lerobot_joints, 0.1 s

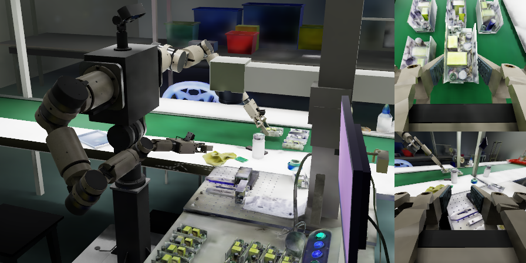R joints 140 -63 3 114 2 -26 -130, 366 -44 165, 40 87 -29, 91 -42 3, 35. L joints -78 -2 131 -110 2 21 -91, 477 629 14, 61 0 -79, 0 -100 0, 49. Camera 898 -1615 833, -32 88 -34, 94 34 0
{"right_j1.pos": 139.7, "right_j2.pos": -62.6, "right_j3.pos": 3.2, "right_j4.pos": 113.8, "right_j5.pos": 2.5, "right_j6.pos": -26.4, "right_j7.pos": -129.9, "right_grip.pos": 46, "left_j1.pos": -77.5, "left_j2.pos": -2.1, "left_j3.pos": 130.6, "left_j4.pos": -110.2, "left_j5.pos": 2.5, "left_j6.pos": 21.4, "left_j7.pos": -90.6, "left_grip.pos": 65}

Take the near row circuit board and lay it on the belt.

{"right_j1.pos": 128.1, "right_j2.pos": -66.0, "right_j3.pos": 10.8, "right_j4.pos": 113.4, "right_j5.pos": -9.7, "right_j6.pos": -37.2, "right_j7.pos": -125.6, "right_grip.pos": 48, "left_j1.pos": -77.5, "left_j2.pos": -2.1, "left_j3.pos": 130.6, "left_j4.pos": -110.2, "left_j5.pos": 2.5, "left_j6.pos": 21.4, "left_j7.pos": -90.6, "left_grip.pos": 7}
